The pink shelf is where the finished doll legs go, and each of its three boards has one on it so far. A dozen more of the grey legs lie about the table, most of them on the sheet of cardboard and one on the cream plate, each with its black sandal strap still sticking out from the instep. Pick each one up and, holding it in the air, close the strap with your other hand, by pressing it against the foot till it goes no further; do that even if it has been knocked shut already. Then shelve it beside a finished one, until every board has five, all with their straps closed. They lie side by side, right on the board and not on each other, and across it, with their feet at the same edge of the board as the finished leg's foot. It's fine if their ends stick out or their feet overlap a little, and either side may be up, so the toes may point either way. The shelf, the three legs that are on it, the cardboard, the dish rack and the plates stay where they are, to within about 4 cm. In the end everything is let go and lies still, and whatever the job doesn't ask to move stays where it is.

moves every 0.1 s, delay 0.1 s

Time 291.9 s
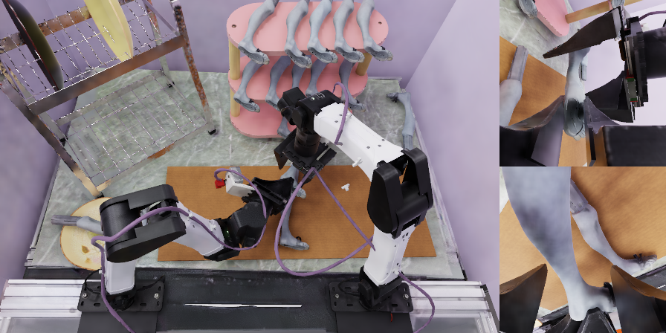C559 R538706374507600507572500430070 L533700367538508592535406494021

R493499497 L501496500
R493499497498500503500 L501496499
R493499497498500503500 L501496499
R490499495498500503500 L501496500
R488499493498500503500 L500496500
R486499492498500503500 L500496500
R485499491498500503500 L501496499
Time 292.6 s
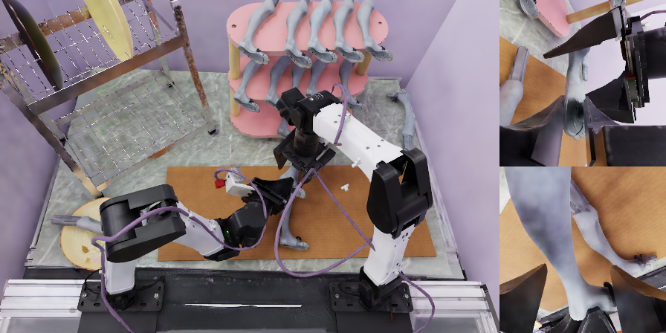C559 R537706374508599508572500430071 L532700367537508592535407494021

R486499492498500504500 L501495500501500497490
R488499493498501504500 L502494500501501497490
R490498494497501504500 L502494500501501497490
R490498494497501504500 L502494499501501497490
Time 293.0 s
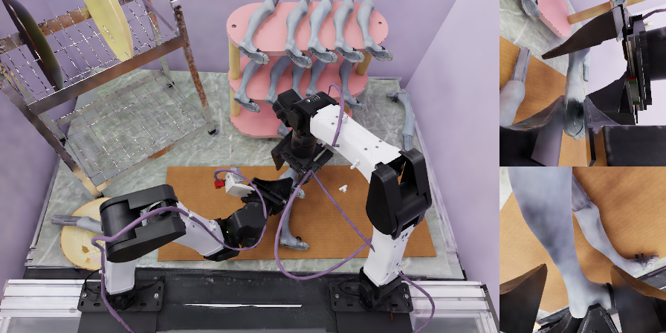C559 R536707373508599509572500431071 L532700367537508593536407494021

R490498494497500504500 L502495499501501497490
R490498494497500504500 L502494499501501497490
R490498494497500504500 L502495499501501497490
R490498495497500504500 L502494499501501497490
R491488496499500505500 L500497500501500496490
R491477498501500506500 L498500500501500496490
R493467501502500507500 L489512501501498493490
R494457502504500508500 L480524502500497491490
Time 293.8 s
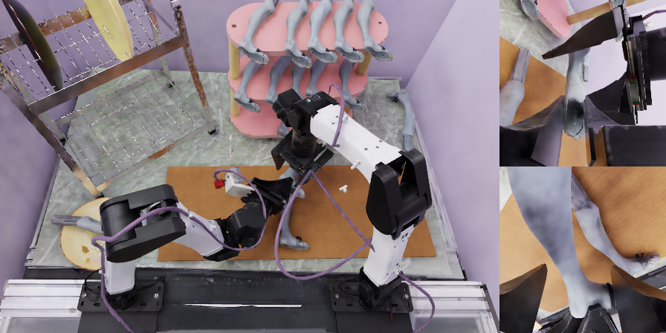C559 R536706373508599509572500430071 L532699367537507593534406493021

R495463502504500508500 L480529502499497494490
R510466508505498505493 L472541507498494498490
R527470514507496501493 L467542511498492499490
R532473518508496499495 L467539512498492499490
